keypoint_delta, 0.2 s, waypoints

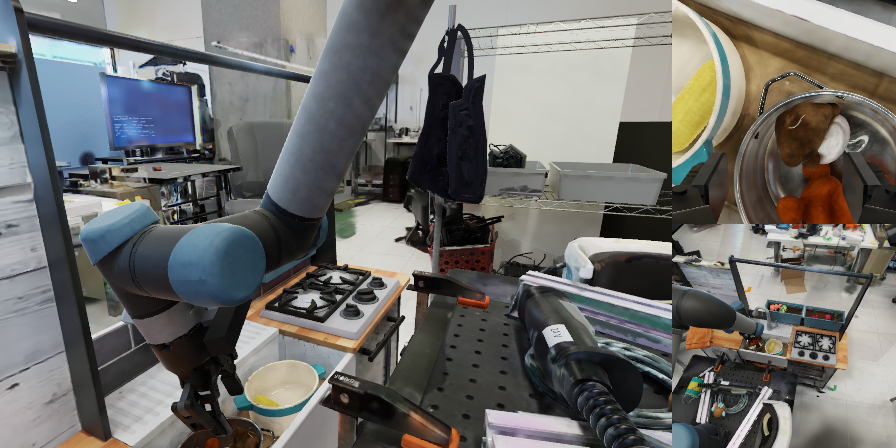R -149 375 457, 28 94 21, -4 23 -97, 54. Camera 502, 0 25 97, 100 0 0

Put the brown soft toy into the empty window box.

R499516484506493512512499504
